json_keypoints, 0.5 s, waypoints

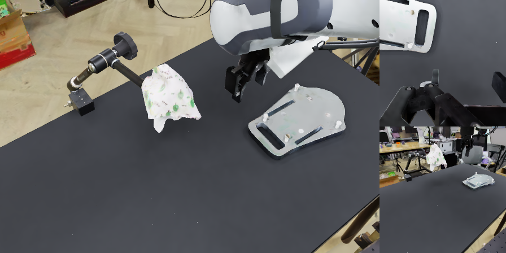R 526 -118 233, 0 1 -100, -22 97 1, 68. Camera 88 295 883, 51 -31 -80, -52 -86 0
{"arm": {"points": [525.9, -119.5, 352.7, 535.6, -160.7, 232.2, 515.9, -75.2, 233.3]}}

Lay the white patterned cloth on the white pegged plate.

{"arm": {"points": [594.4, 6.6, 486.2, 610.1, -34.1, 366.3, 579.1, 47.3, 366.2]}}
